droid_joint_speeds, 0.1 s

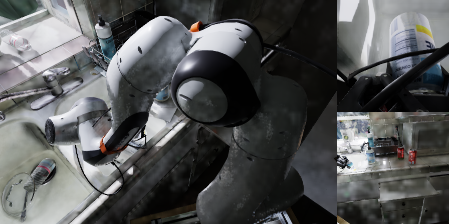R joints 9 13 44 -132 -57 106 144, 400 238 2, 42 -62 -66, 82 57 -1, 62. Camera -131 215 709, 62 -13 -77, -22 -98 -1

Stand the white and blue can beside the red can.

[-0.22, -1.31, -0.06, -0.51, 0.99, 0.92, -1.44, 0.30]
